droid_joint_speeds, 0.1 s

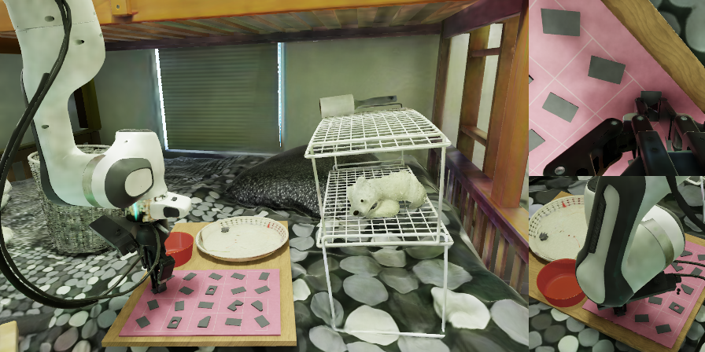R joints 21 21 5 -148 -14 170 27, 377 206 34, 0 0 -100, -20 98 0, 18. Camera 225 -512 488, 50 82 -29, 85 -53 -4

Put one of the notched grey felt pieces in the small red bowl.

[-0.20, -0.37, 0.30, 0.02, 0.20, -0.38, -0.10, 1.00]
